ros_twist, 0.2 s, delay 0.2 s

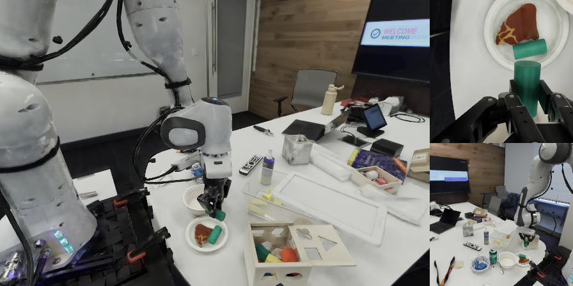R 383 -86 152, -5 -6 -100, 94 34 -6, 27. Camera 133 -493 636, 46 76 -46, 85 -52 0

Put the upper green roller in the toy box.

twist: {linear: {x: 0.056, y: -0.132, z: 0.039}, angular: {x: -0.06, y: 0.09, z: 0.07}}
gripper: {position: 0.000}
